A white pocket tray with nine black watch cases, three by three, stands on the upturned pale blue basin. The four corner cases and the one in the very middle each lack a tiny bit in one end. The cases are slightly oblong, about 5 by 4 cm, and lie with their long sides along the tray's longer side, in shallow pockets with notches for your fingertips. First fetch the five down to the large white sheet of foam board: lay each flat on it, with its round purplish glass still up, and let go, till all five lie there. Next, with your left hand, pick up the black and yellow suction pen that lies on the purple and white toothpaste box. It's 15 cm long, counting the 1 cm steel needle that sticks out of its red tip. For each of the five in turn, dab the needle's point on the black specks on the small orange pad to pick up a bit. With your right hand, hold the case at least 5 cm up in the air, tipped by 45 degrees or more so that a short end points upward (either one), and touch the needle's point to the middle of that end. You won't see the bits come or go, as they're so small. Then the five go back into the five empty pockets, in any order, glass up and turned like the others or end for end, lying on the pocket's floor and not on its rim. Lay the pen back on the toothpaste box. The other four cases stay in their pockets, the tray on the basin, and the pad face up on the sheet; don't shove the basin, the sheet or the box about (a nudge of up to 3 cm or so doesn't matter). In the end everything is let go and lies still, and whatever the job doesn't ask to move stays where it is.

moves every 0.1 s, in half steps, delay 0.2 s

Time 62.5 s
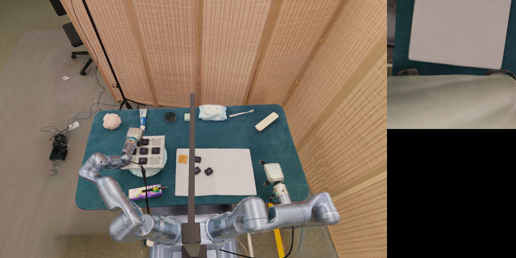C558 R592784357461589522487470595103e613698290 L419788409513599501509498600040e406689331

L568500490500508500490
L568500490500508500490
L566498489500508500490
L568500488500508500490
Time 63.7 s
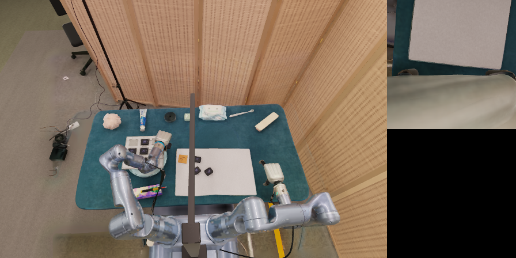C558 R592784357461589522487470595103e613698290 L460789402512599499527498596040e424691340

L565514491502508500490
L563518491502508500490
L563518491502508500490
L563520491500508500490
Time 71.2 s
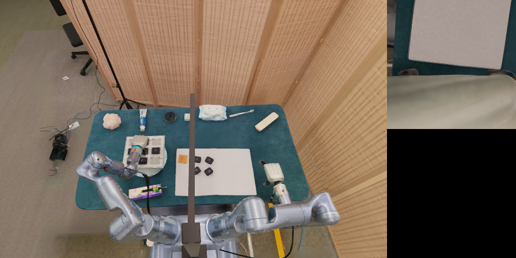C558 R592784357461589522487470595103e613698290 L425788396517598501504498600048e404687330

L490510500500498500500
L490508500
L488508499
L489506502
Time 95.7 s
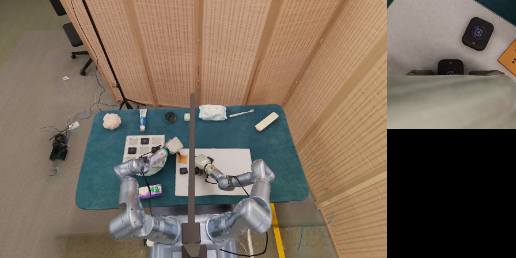C558 R501816375461588474443499582055e574724334 L469810406502598518581488557012e429717337

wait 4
R500500500
hold
hold
hold
R500500500500500500484
R500502498500500500484
R500500500502500500482
R500498502502500500486
R500498502500500500488
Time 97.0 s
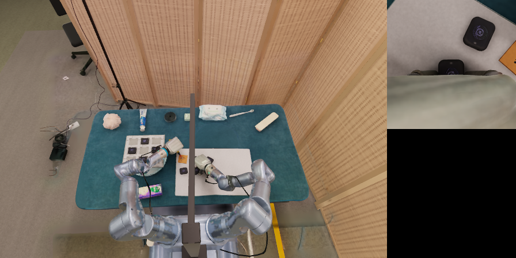C558 R501817374461588473443500582039e574724334 L469810406502598518581488557012e429717337

R500498502500500500488
R500500502502500500488
hold
hold
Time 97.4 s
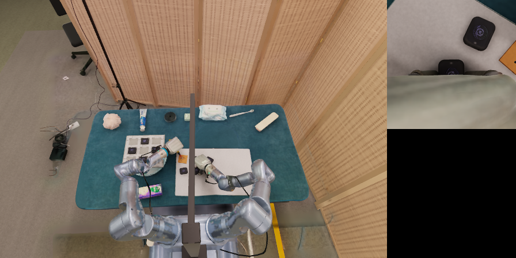C558 R501817374461588474443499582039e574724334 L469810406502598518581488557012e429717337

hold
hold
R500492500 L500496500
R500484500 L500490500
R502474502500502502490 L502480502
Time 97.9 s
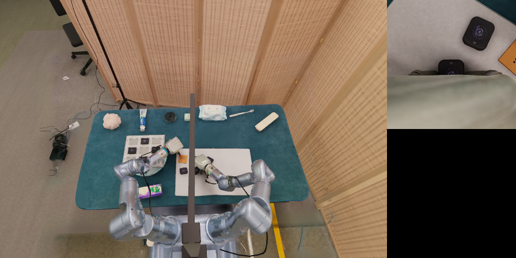C558 R501816374461588474443499582039e574724334 L469810406502598517581488557012e429716338

R503466505499504504490 L505472503
R510462512499512512490 L515466505503500497493
R515462517500518520490 L522462505503500495493
R520474521499522524490 L527464506504500493493
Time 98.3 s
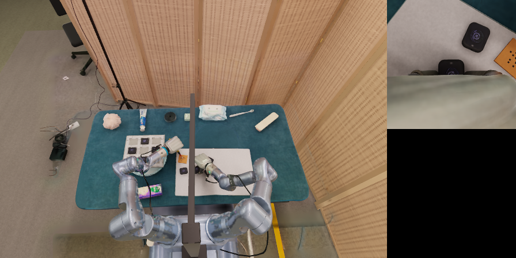C558 R501810375456586475446497584039e577722333 L470806406502598518581488557012e429712339

R520482523499524526490 L531466507504500493493
R522486523499526526490 L533470507504502493493
R520488521497524526490 L533470507504502493493
R520488521496524528490 L533470507504502493493
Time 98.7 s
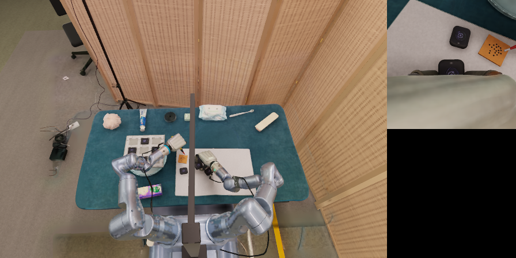C558 R505805379436575483464490593039e584725327 L476799407507598520581483556012e430708340

R520488521498524528490 L534470505502502492493
R521488519499526526490 L534470505502500492493
R520488521499526526490 L536472506504500493493
R520488521498526528490 L536472506504502491493
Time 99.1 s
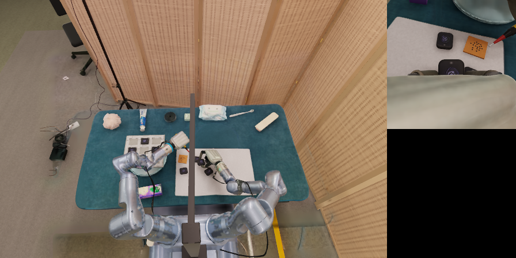C558 R510803383420560494484487598039e587730320 L482794408512597521581479555012e431705341

R520488521499524526490 L534472505504502491493
R518486520499524526490 L534472505504502493493
R520486521499526526490 L536472506502500492493
R521488519496526528490 L535472507504500493493
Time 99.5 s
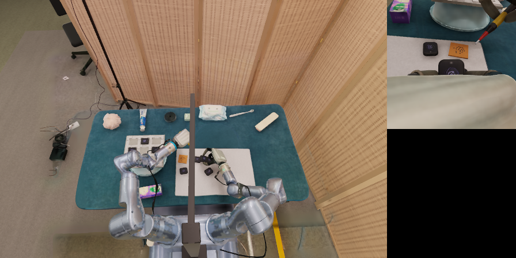C558 R513800388410542509505488599039e587735314 L489788409517596523580473554012e433704342

R520488521496526528490 L536474506504502493493
R512494513499514514490 L522484501
R510494510499512512490 L523490499
R512492513498516518490 L525490499501500496493
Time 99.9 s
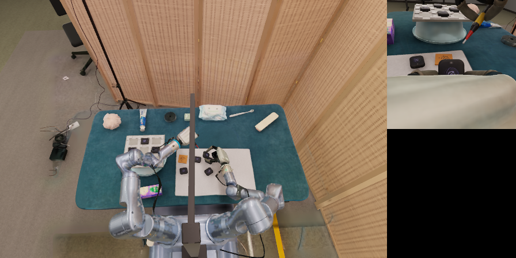C558 R517798391406526523522492597039e586739310 L495784410522595524579468552012e435703342

R512492511499516516490 L527488500
R507496506498508508490 L515494499
R505498505499506506490 L515500499
R505496505500506508490 L513504497
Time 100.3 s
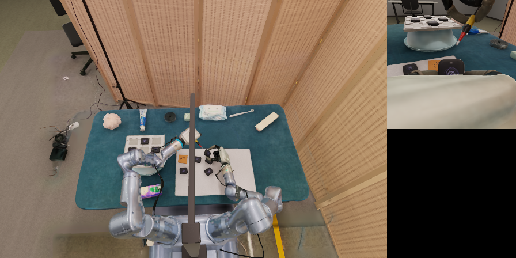C558 R519797393407518532531496595039e585741308 L499782409523594524579467552012e436702343

R503498505500506508490e496498509 L515502497500500498493
R505498505499506504490e498496512 L513502499e498512498
R503498505500504502490 L513502499
R503496505499504504490 L509502498
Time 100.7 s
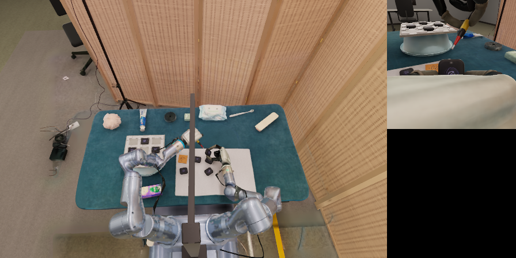C558 R520796394407513536536498593039e584741309 L502782409524594524578466552012e437703343

R502496502501504506490 L508502500
L506502499
hold
hold
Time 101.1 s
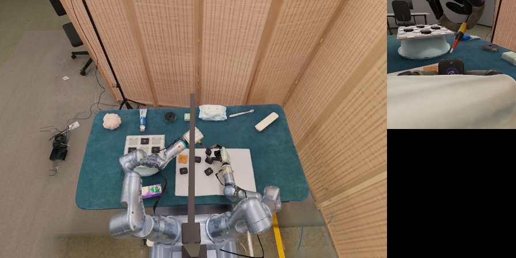C558 R520796394408510538538499593039e583741309 L503783408524594524578466552012e437704342

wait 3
L502500498
L505502497
L505504497
L505504497
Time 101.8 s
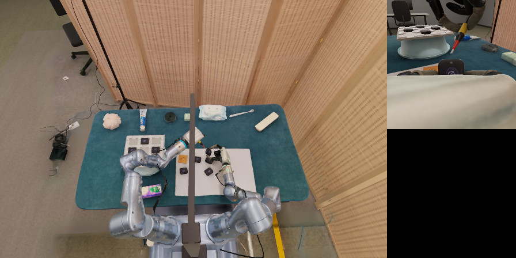C558 R520796394408510538538499593039e583741309 L503783408524594525578466553012e438704342

L504504499
L504504499
L504504499
L504504499
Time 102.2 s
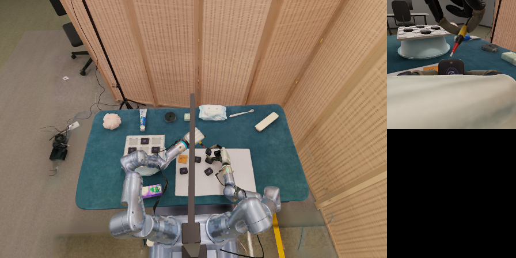C558 R520796394408510538538499593039e583742309 L504784408524594524578466552012e438705342

L504504499
L502504498
L500500500
hold
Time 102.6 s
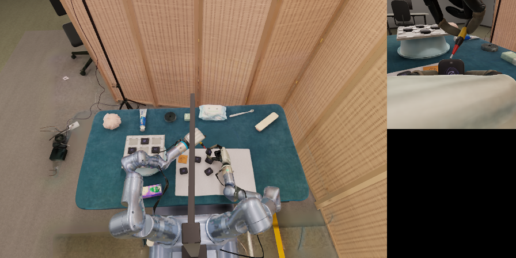C558 R521796395408510538538499592039e583742309 L505785408524594525578466552012e439706342

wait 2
L495494505
L487488512
R495504495496498491490 L474486515
R488508489494496482490 L464490517499500504493
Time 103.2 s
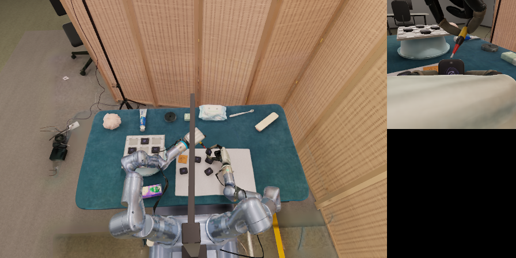C558 R520796395408510538538499592039e583741309 L504783409525594524578466553012e438705342

R483510484493494476490 L452504514498498508493
R482514480492494470490 L447516509498498510493
R478514477493492468490e484488536 L449526499498498510493
R479514475492492470490e480488539 L451528498498498510493
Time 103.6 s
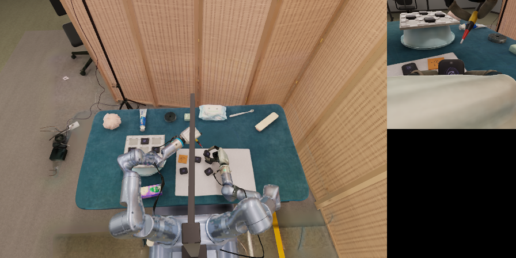C558 R517798391410529532533497594039e582740312 L496784411521595523579470553012e435703342

R479514475491492467490 L454530496498498510493
R480514477491494467490 L451530498498498510493
R474514476492494470490 L451530498498498510493
R476514477492494470490 L451530498496498507493
